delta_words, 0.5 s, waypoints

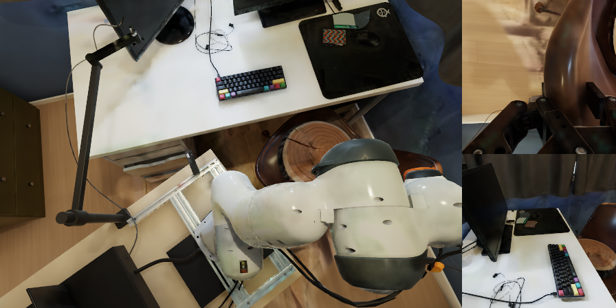R 545 958 -17, -3 100 -4, -28 3 96, 42. Camera 1046, -3 97 24, 100 3 0

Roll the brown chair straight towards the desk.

R left 60 down 2 away 30 cw 13 tipright 1 close 41
